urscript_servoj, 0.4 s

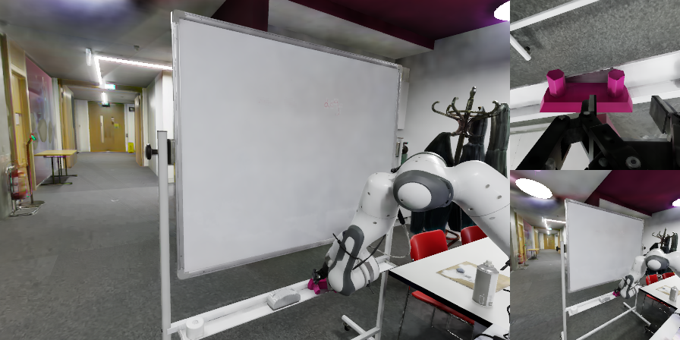R joints 38 44 -23 -128 25 196 19, 625 60 24, 53 -19 -83, 34 94 0, 61. Camera -128 861 652, 86 -50 -14, -50 -87 4
servoj([0.6691, 0.7720, -0.4043, -2.2331, 0.4344, 3.4234, 0.3284])
rq_move(79)

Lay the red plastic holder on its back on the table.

servoj([0.5831, 0.9323, -0.3576, -2.0724, 0.4095, 3.4418, 0.3457])
rq_move(76)
